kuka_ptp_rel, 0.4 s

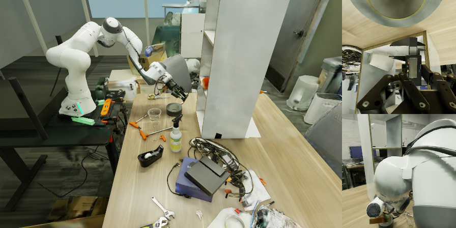R joints 71 68 -52 -106 -56 171 135, 664 200 140, 70 -43 -57, 51 86 -1, 30. Camera 579 -1000 872, -1 80 -59, 100 1 0

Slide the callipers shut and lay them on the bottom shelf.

PTP_REL {A1 -9.87, A2 1.01, A3 2.83, A4 3.69, A5 -1.66, A6 7.23, A7 -4.36}
GRIP(0.0)
